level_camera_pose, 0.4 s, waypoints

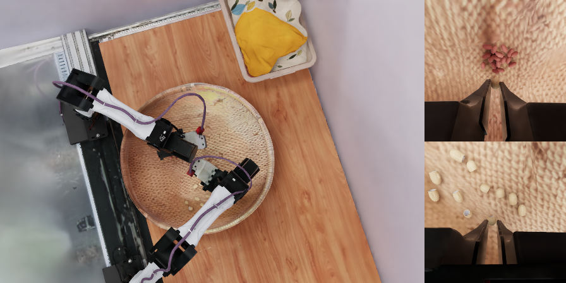R 54 1436 75, -30 94 18, 50 -1 87, 12. L -127 1441 199, 16 99 2, 18 -1 -98, 12. Camera 1493, 2 99 16, 100 -2 0
R513859269470594518550499587012 L468860300516599502518499402012

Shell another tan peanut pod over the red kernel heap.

R513864267466592519551502586008 L466859301486599498525501403008
